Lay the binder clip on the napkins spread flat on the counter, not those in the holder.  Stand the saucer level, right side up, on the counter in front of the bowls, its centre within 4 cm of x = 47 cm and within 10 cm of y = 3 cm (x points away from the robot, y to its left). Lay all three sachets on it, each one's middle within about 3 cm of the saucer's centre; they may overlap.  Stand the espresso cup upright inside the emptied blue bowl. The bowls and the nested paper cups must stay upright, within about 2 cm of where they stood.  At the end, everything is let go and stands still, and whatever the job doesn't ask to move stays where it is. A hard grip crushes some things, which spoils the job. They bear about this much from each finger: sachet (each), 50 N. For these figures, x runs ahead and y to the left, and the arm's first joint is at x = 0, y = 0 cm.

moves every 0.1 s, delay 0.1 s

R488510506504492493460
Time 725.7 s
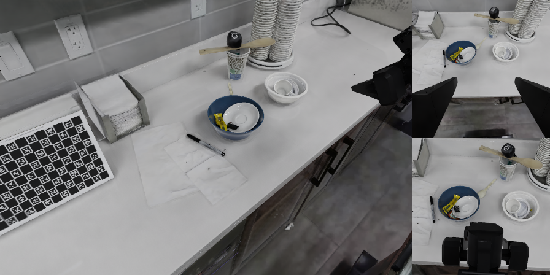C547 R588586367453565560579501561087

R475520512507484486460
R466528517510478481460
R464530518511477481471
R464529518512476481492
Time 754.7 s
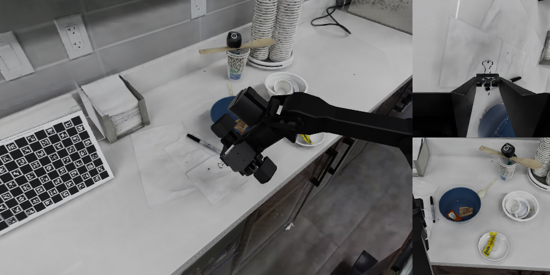C547 R515641353452585519433449554029

R483526491
R490515495
R497505499
hold
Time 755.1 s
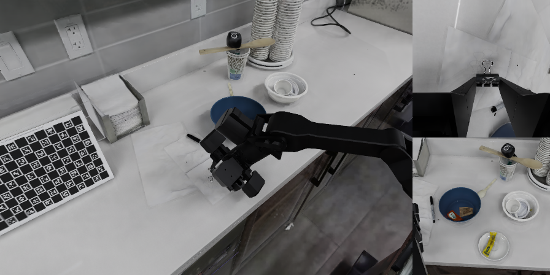C547 R510649350452586519432450554029

hold
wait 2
R500502500
R500502500
R500504499
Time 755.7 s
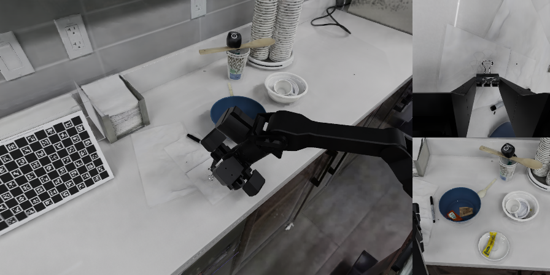C547 R510649350452585519433450554029

R500505499
R500504500
R500504500
R500504500
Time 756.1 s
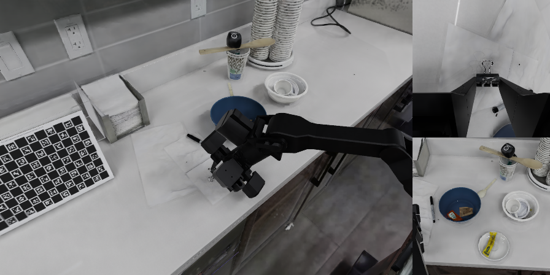C547 R510651350452585519433450554029

R500504500
R499503500
R500505501
R500505500
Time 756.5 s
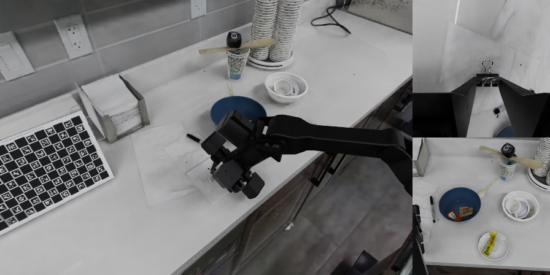C547 R510651350451585520433449554029

R500500500
R500500500
hold
hold
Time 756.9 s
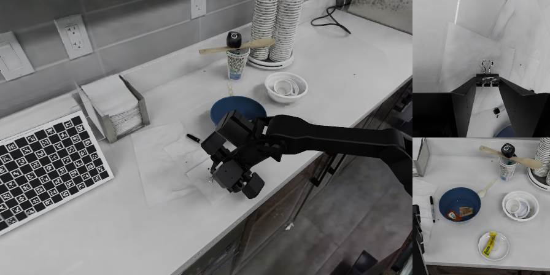C547 R510651350452585520433449554029

hold
R500502500500500500514
R500501500500500500512
R500500500500500500507
R501503500
